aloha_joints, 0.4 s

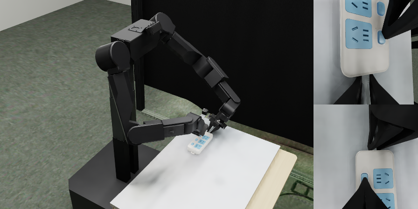R joints -27 13 50 -80 -29 41 59, 466 47 46, 2 51 -86, 100 -7 -1, 0. L joints 44 -22 -65 46 59 -73 -58, 489 115 16, -40 -44 -80, -91 5 42, 11. Torso joints 60. Base. Camera 1011 -1289 1209, -43 70 -56, 85 52 0
[0.765, -0.387, -1.130, 0.809, 1.024, -1.266, -1.009, 0.11, -0.472, 0.219, 0.878, -1.399, -0.500, 0.724, 1.038, 0.00, 0.060, 0.000, 0.000, 0.000]

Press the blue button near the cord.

[0.765, -0.387, -1.131, 0.810, 1.024, -1.265, -1.009, 0.00, -0.472, 0.205, 0.880, -1.397, -0.498, 0.721, 1.049, 0.00, 0.060, 0.000, 0.000, 0.000]
